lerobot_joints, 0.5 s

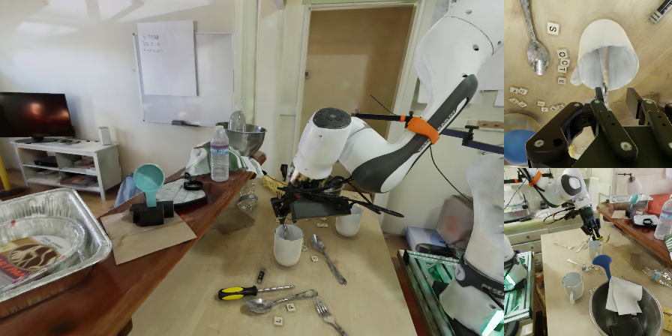R joints 9 -7 -6 -148 -45 147 100, 478 -22 142, 23 -36 -90, 86 51 2, 35. Camera 411 593 516, 27 -90 -34, -96 -29 3
{"j1.pos": 9.4, "j2.pos": -6.7, "j3.pos": -6.1, "j4.pos": -148.5, "j5.pos": -44.9, "j6.pos": 146.9, "j7.pos": 100.0, "grip.pos": 40}

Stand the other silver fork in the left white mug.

{"j1.pos": 17.0, "j2.pos": -12.1, "j3.pos": -10.1, "j4.pos": -151.2, "j5.pos": -13.0, "j6.pos": 141.9, "j7.pos": 70.9, "grip.pos": 40}
